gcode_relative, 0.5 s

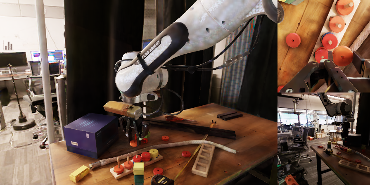R 610 53 95, -1 3 -100, 98 21 0, 35. Camera 121 479 461, 71 -66 -25, -69 -73 -3

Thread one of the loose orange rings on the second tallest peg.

G91 G1 X-1.7 Y15.0 Z-7.0 A0.1 B-0.3 C0.3 S0.3
